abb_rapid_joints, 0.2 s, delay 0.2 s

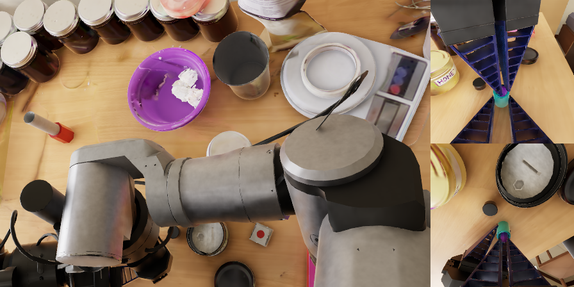R joints -67 -12 80 -95 -62 75 55, 165 108 42, -12 13 -99, -74 -67 0, 10. L joints -12 62 -72 -88 2 -39 72, 165 114 13, 20 -92 -35, -98 -21 0, 22. Camera 163 -205 740, 26 30 -92, 9 -95 -28
T_ROB_R: MoveAbsJ [-67.1,-12.2,80.0,-95.3,-62.1,75.1,55.1], vmax, fine, tool0;
T_ROB_R: g_MoveTo 10.0;
T_ROB_L: MoveAbsJ [-11.6,62.2,-71.8,-87.6,1.6,-38.8,72.3], vmax, fine, tool0;
T_ROB_L: g_MoveTo 21.9;

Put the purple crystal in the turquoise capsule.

T_ROB_R: MoveAbsJ [-67.5,-12.4,80.2,-95.3,-62.5,74.8,55.0], vmax, fine, tool0;
T_ROB_R: g_MoveTo 22.3;
T_ROB_L: g_MoveTo 0.0;
